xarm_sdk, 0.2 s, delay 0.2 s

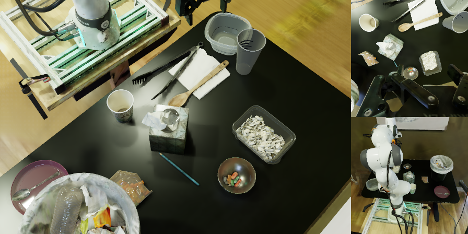R 423 104 469, 6 1 -100, 28 96 3, 88. Camera 863 -366 1168, -35 30 -89, 64 77 0
arm.set_servo_cartesian([422.9, 104.2, 469.3, 178.2, 3.3, 163.8])
arm.set_gripper_position(848)

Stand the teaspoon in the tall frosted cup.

arm.set_servo_cartesian([413.2, 27.3, 440.8, 179.2, 0.6, 156.3])
